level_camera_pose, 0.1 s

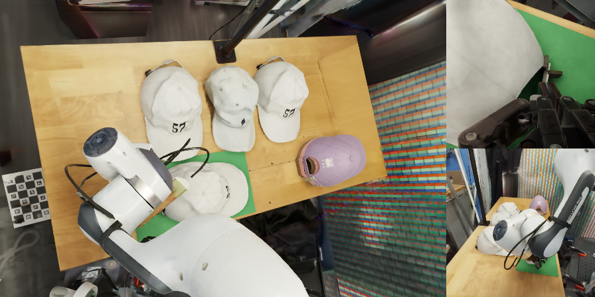R 148 860 -45, 45 81 -38, -77 13 -63, 3. Camera 886, 37 92 13, 93 -38 0
R537715239545581462423513437003

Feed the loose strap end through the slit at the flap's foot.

R537715238544581462423512438000
